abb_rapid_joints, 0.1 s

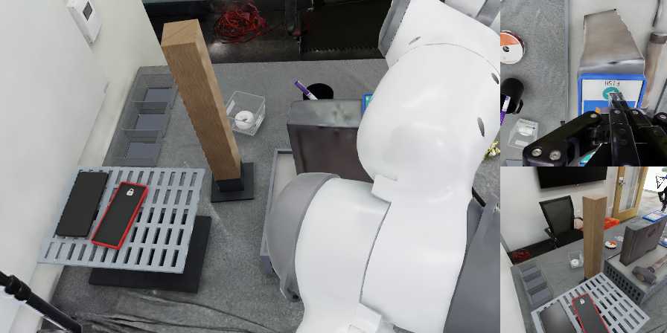R joints 4 17 -28 -88 20 98 -120, 605 -158 386, -1 23 -97, -100 -2 1, 1. Camera -10 4 1066, 55 21 -81, 13 -98 -16
MoveAbsJ [4.2,17.3,-27.8,-88.3,20.1,97.8,-119.7], vmax, fine, tool0;
g_MoveTo 0.6;

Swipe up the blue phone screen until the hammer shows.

MoveAbsJ [4.4,18.0,-27.9,-89.4,20.1,99.7,-120.1], vmax, fine, tool0;
g_MoveTo 0.3;
